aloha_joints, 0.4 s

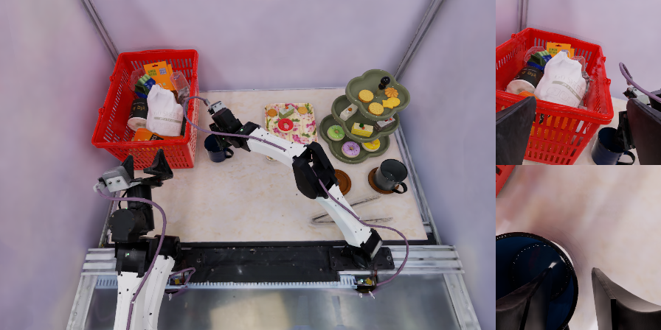R joints 48 143 125 -24 14 10, 446 150 74, 64 39 -67, 52 -85 0, 38. L joints -6 5 27 -3 -14 -10, 206 323 345, 94 15 31, 7 -97 25, 86. Camera -170 27 954, 49 3 -87, 0 -100 -4
[-0.098, 0.080, 0.476, -0.049, -0.240, -0.180, 1.00, 0.840, 2.491, 2.178, -0.422, 0.237, 0.183, 0.44]

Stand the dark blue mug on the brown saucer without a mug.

[-0.098, 0.080, 0.476, -0.049, -0.240, -0.180, 1.00, 0.838, 2.491, 2.203, -0.447, 0.236, 0.182, 0.00]
